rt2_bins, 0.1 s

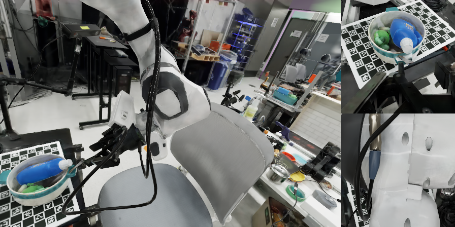R 363 -35 290, -70 32 -63, 39 92 3, 49. Camera 312 -400 657, 54 69 -49, 84 -50 22

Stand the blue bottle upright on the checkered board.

0 129 128 128 128 127 128 116
